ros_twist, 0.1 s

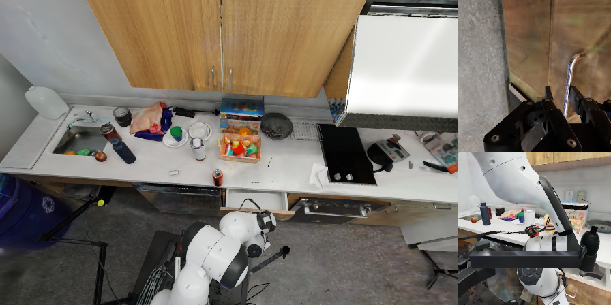R 504 -161 84, 57 6 -82, 79 24 56, 30. Camera 188 -96 1340, 49 18 -85, 36 -93 1

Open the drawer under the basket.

twist: {linear: {x: -0.007, y: -0.004, z: 0.006}, angular: {x: -0.02, y: 0.03, z: -0.01}}
gripper: {position: 0.033}
